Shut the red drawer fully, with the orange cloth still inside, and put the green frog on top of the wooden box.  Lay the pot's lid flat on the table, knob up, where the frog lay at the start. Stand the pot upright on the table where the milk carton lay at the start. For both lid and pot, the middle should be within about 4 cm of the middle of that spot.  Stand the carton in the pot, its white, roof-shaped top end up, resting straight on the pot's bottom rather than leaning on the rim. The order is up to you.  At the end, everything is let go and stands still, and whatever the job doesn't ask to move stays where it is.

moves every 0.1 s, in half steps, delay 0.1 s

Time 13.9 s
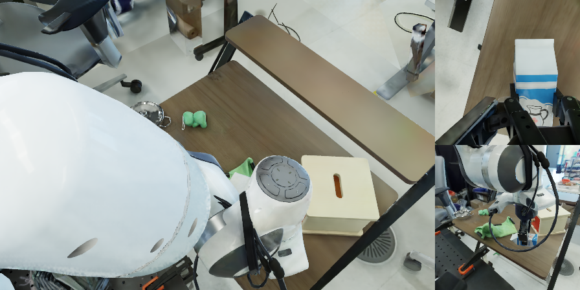C557 R524683306502600501553498585037e454533272

R496450688497532507490
R508464687499534506490
R526486683499534506490
R536506685499534506490
R559542677500536508490
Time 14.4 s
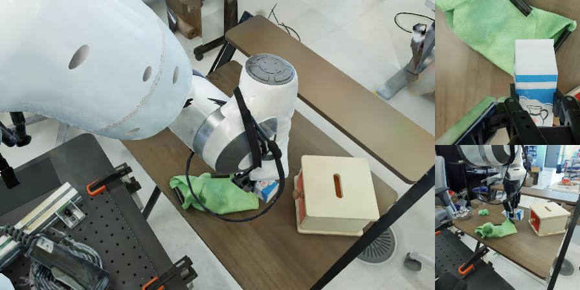C557 R523672341503600501568497573037e450532288

R578570671500536508490
R593598637500532508490
R602614606498530509490
R586616571498522509490
R567608550500516508490
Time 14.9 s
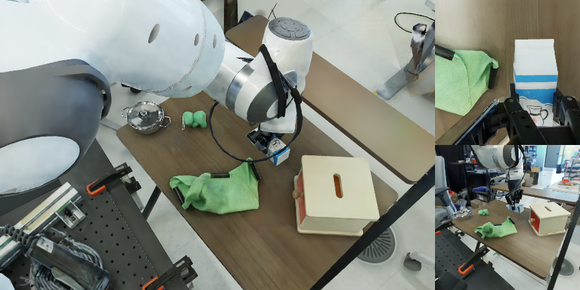C557 R535680366503600500580498559037e457548302

R541586536500510508490
R520566526500508508490
R507542521500506508490
R500526518499504506490
R495518515499502506490
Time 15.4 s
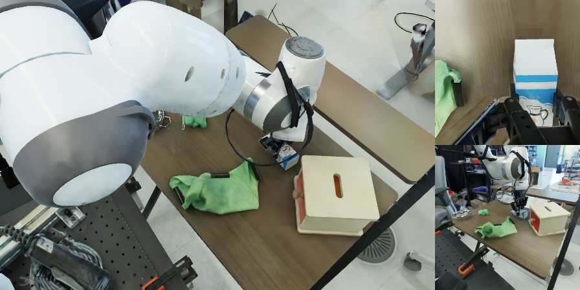C557 R542692369503600500583498555037e462563306

R493514514497502507490
R492516512498502509490
R492518510498504509490
R494516510499502506490
R499514506
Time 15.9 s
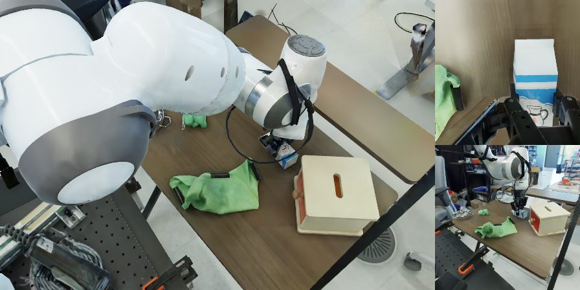C557 R541693371501600500584500554037e462564308

R500508502
hold
hold
R500496498
R498496498
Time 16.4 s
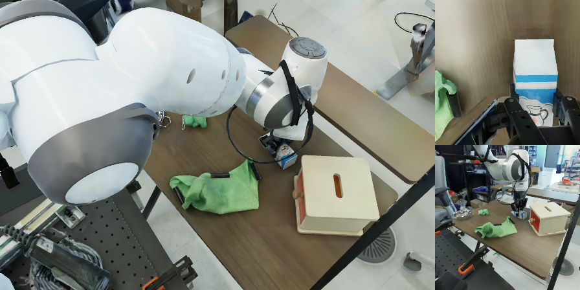C557 R542694371500600500584501554037e463567309

R498496498
R498496498
R498496498
R498496498
R498496498
R498498498
R498496498500500500539
R498496498500500500539
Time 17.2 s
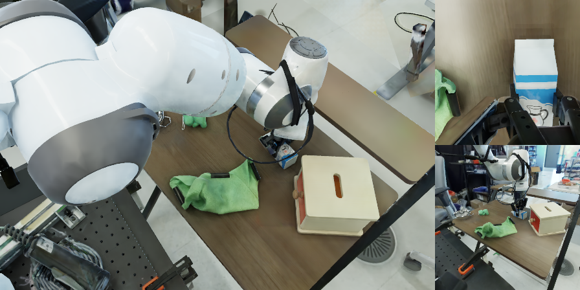C557 R542694372500600500584501554037e463567309

R498496498500500500539
R498496498500500500532
R498482498500500500523
R495470497500500500514
R495442497500498500506
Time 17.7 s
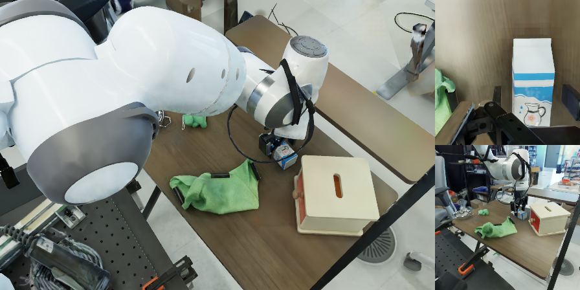C557 R542693372500600500584500554073e462566308

R493420495500494502500
R480424501500486502500
R468438503500478502500
R427464521500462502500
R393486535498446502500
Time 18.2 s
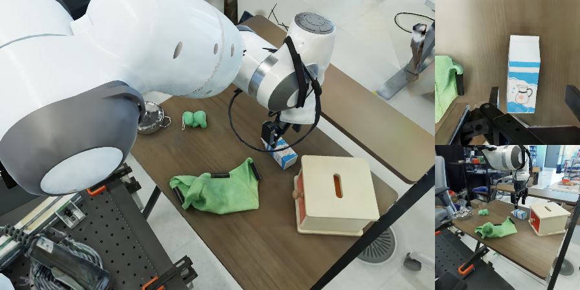C557 R542681373500600500579500561076e460558308

R359500549498430500500
R344504561500420498500
R335506567501414496500
R331506568503412493500
R338504564505414493500
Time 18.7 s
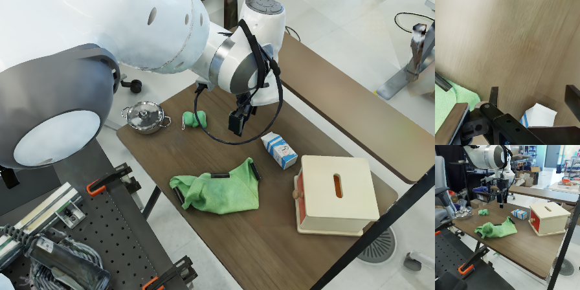C557 R515681385496600499545503589076e455550309

R346504560505416493500
R370502552505426493500
R393500545505436493500
R430498533505452493500
R456496524505466493500
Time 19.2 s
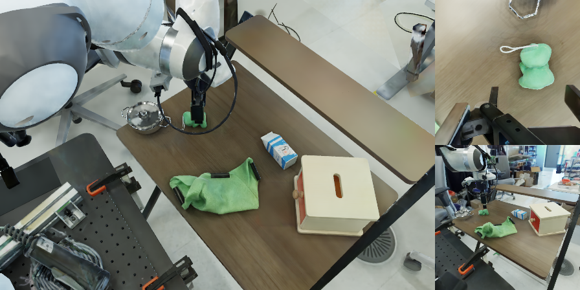C557 R487683395496600497500503600076e449545314

R483496516506480492500
R499496513506488492500
R504496509506492492500
R507496511506494492500
R507496511507496494500
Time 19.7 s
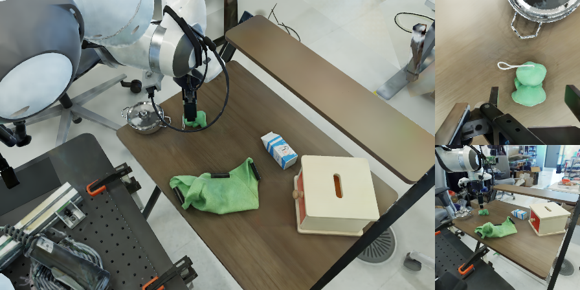C557 R482683397497600497490503599076e447544314

R507494511507496494500
R506496507505498495500
R505496503
R502498500
hold
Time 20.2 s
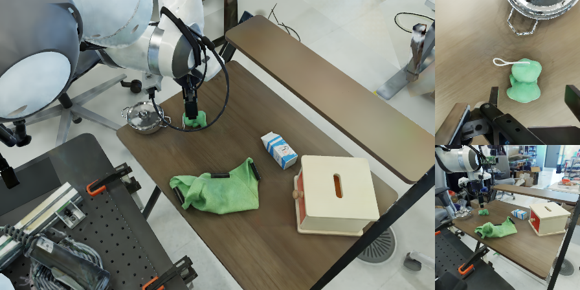C557 R483683398500600500487500599076e447544314

hold
hold
hold
hold
R502518502
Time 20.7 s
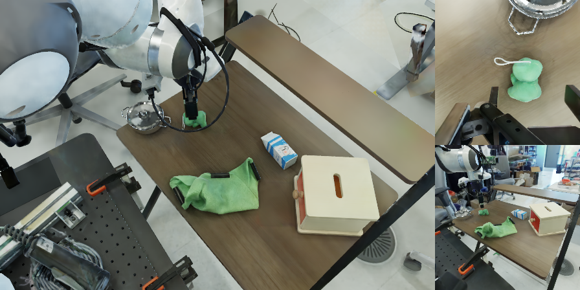C557 R483682398500600500488500599076e447544314

R502536502
R504560501
R507582505
R508582508
R507574513
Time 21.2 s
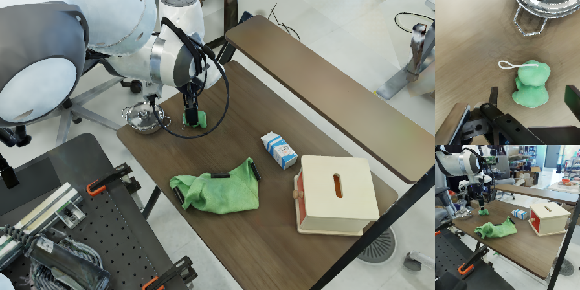C557 R483688396500600500488500599076e448546315

R510550518
R511532522
R511520522
R511516522
R510516518
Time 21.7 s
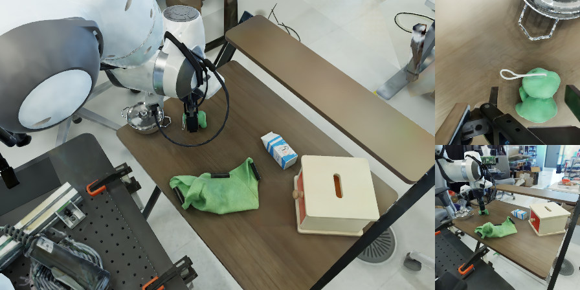C557 R483694396499600500488500599076e450550316

R510516516
R507516515
R504514509
R503508505
hold
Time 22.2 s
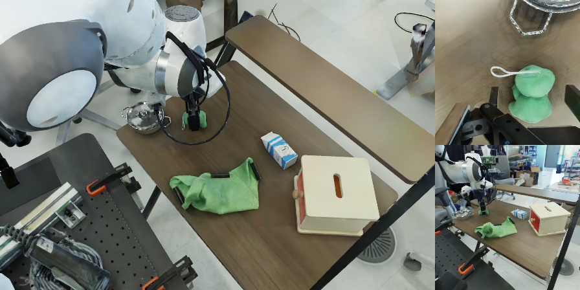C557 R484695398500600500488500599076e450552318

R502498498
R499496494
R499496494
R497496495
R497496495
R497496495
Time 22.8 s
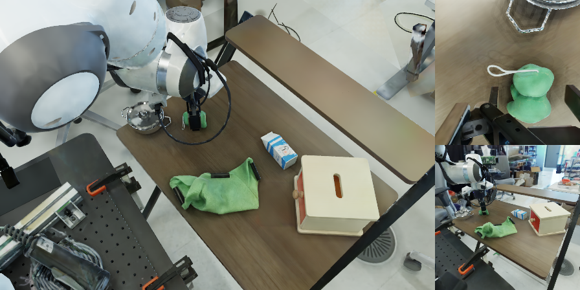C557 R485696398500600500488500599076e450553319

R497496495
R497494497
R497494497
R498494498500500500460
R498494498500500500460
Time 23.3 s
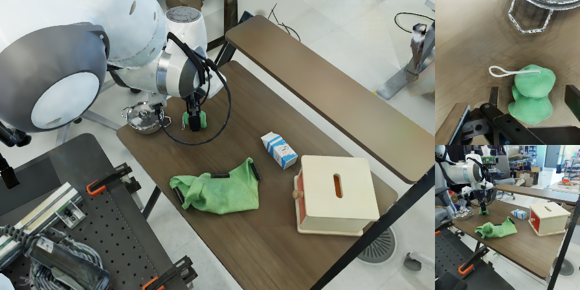C557 R485696398500600500488500599074e450553319

R498496498500500500460
R497496497500500500460
R497498497500500500460
R495498497498500500460
R495500497498500502463
